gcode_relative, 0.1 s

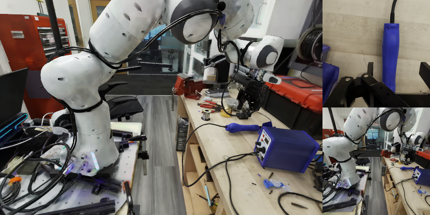R 654 195 122, -13 -2 -99, -11 99 -1, 71. Camera 209 -477 480, 4 89 -45, 100 -4 3

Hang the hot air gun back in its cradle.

G91 G1 X-1.6 Y-0.3 Z-10.6 A0.0 B0.0 C0.0 S70.2
